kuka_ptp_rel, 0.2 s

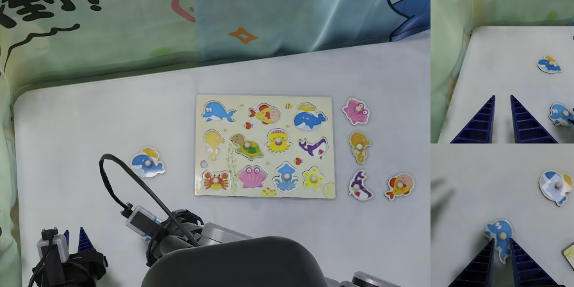R joints -15 -11 57 -112 -2 77 -76, 237 86 33, 34 41 -85, 76 -65 -1, 26. L joints 9 63 -61 -142 -46 71 -2, 249 235 110, 81 3 -59, 4 -100 0, 26. Camera 123 -13 1134, 24 -4 -97, -15 -99 0

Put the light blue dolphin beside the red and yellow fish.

R: PTP_REL {A1 -2.01, A2 -1.09, A3 1.44, A4 2.64, A5 -0.99, A6 -2.71, A7 2.64}
R: GRIP(26.2)
L: GRIP(26.2)
